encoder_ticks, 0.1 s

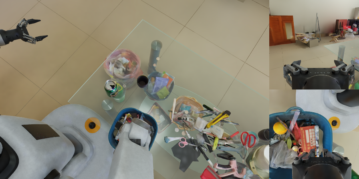R joints -84 -61 30 133 -26 27 1, 294 -176 94, 6 28 -96, -22 94 26, 21. L joints 87 -59 -84 -111 -26 34 62, 421 446 165, 89 -37 -27, -39 -92 0, 102. Camera 260 -276 1001, 22 18 -96, 63 -78 0
1089,1355,2387,3560,1750,2356,2065,21,3041,1374,1088,787,1755,2434,2750,102

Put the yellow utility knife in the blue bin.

1139,1357,2373,3529,1739,2422,2091,39,3041,1374,1088,787,1755,2434,2750,102
